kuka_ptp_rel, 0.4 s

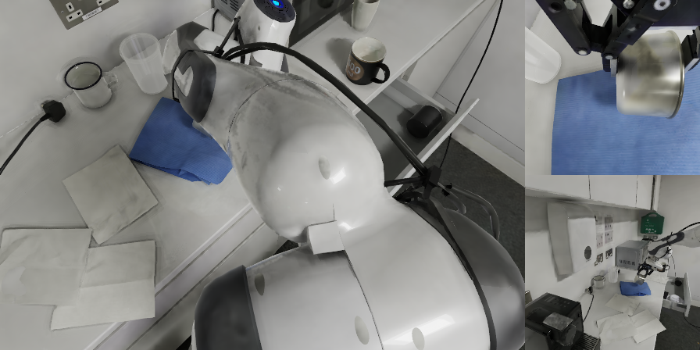R joints -7 16 -8 -109 33 135 15, 667 -111 99, 32 27 -91, -69 -59 -42, 58. Camera 173 38 741, 40 -23 -89, -49 -87 0

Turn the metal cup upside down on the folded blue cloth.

PTP_REL {A1 -5.68, A2 -1.95, A3 3.62, A4 -6.39, A5 27.13, A6 0.74, A7 -23.91}
GRIP(18.9)
